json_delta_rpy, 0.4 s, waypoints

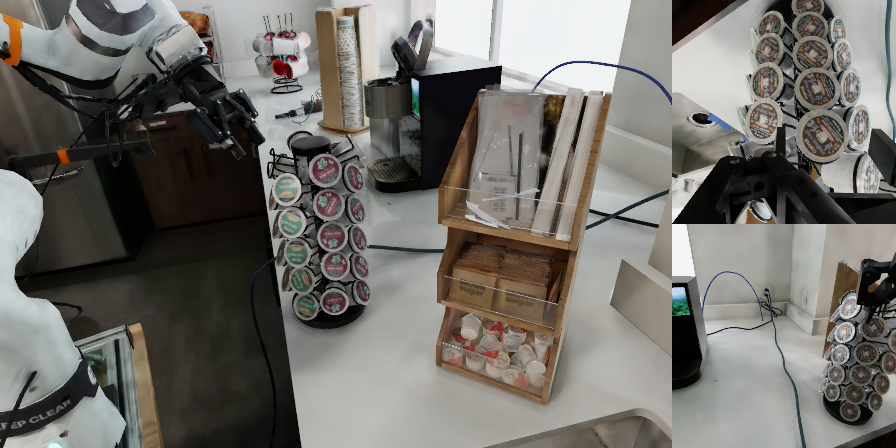R 374 206 322, 37 -42 -83, 75 66 0, 63. Camera 200 -547 572, 34 80 -48, 89 -44 -9

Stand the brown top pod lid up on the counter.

{"arm": {"position": {"x": 28.3, "y": -21.9, "z": -35.1}, "rotation": {"roll": 0.2, "pitch": 0.1, "yaw": -1.2}}}
